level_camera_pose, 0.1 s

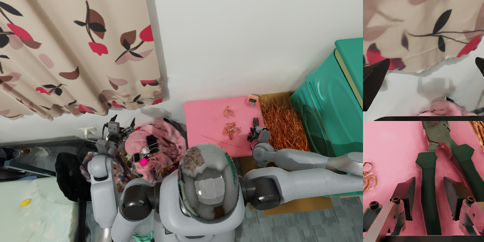R 405 1163 393, 16 80 58, 96 0 -27, 36. L -305 965 427, 20 29 94, 98 -4 -20, 98. Camera 1177, -2 92 38, 100 2 0
R601791348516580558596500473036 L424741357520529594598496480098

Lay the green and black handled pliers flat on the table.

R601791348516580558596500473000
